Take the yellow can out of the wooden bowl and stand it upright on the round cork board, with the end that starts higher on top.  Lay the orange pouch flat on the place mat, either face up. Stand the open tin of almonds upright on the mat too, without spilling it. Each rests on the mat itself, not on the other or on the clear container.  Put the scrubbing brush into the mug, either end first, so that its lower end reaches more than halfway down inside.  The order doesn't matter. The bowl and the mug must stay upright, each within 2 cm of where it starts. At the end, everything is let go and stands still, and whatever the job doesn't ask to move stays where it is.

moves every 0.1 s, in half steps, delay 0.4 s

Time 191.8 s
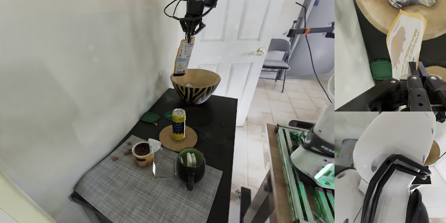C533 R524540459483598505582517445004e613464367

R487516300518498518496
R487516304516498518496
R486518308516498518496
R484520312516498518496
R483530317517500520496
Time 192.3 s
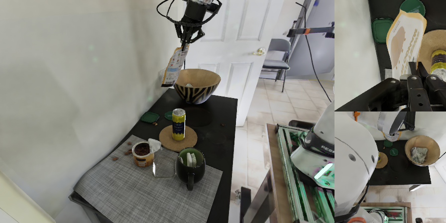C533 R514541423469595510583532453004e623459341

R483538321517500520496
R484554327516500518496
R485564331516500518496
R484578339514500518496
R482586345514498518496
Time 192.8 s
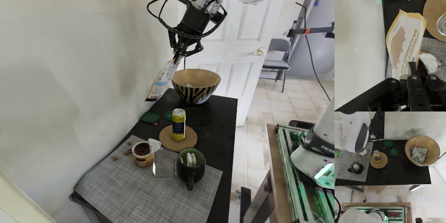C533 R504543386456589514580546461004e634461324

R483598353512498517496
R480610357512498515496
R475618366512498515496
R472622371512498513496
R471616383512498513496
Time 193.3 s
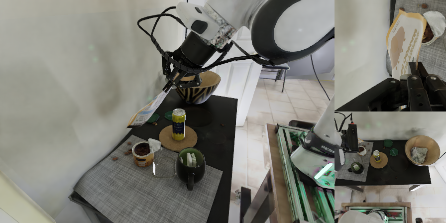C533 R496553352444581519574559468004e636464316

R472608393511498511496
R476582424511500509496
R480566450511502507496
R488544483511504505496
R492530503510504503496
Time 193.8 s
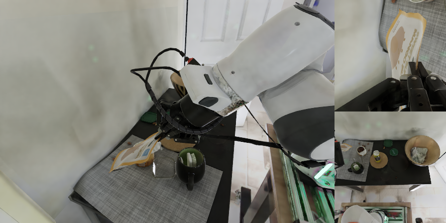C533 R491572323435574519569567474004e626468306

R496522515508504501496
R498518516508504501496
R500518514506504499496
R502520514506504499496
R503518512506502499496
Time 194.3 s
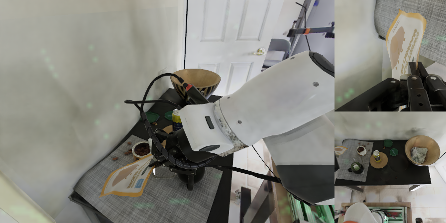C533 R488580313433571520567570476004e621475296

R501512510
R501506506
hold
hold
hold
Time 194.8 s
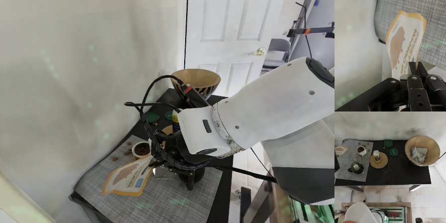C533 R488582314433571522567571477004e620476294

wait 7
R501522496
R501544494
R503564494
R503574496
R504572499
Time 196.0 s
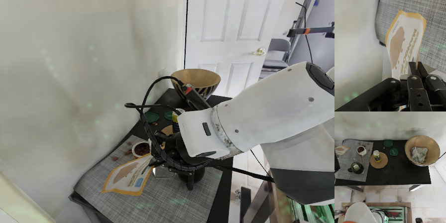C533 R488582315433570524566571478004e619478293

R504570501
R504570503
R504570503
R504570503
R502570504
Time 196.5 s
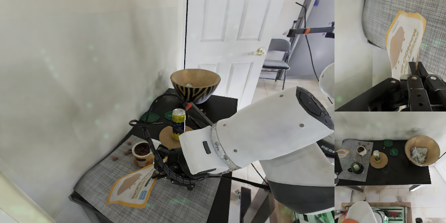C533 R489593313434572521568570477004e613480291

R502572504504502501514
R506580503
R511586505503504494519
R506578501503502494509
R500556502501502496506
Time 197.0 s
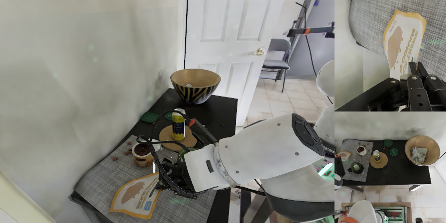C533 R491603312432571521567571476004e608486287

R498546500501500496516
R498540500499500496516
R500540498499500496513
R498536500
R498532500502502498512
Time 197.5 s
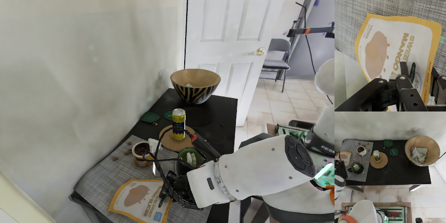C533 R495616312436574522569568476025e603492284

R498530500502502498512
R498530498502500498510
R498530500
R498530500502500498500
R494524503
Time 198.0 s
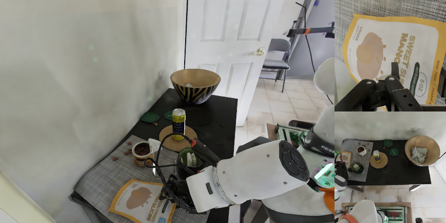C533 R496621311438575521571566475047e600494284

R492518503
R492512503
R492510503
R492510501
R492510501
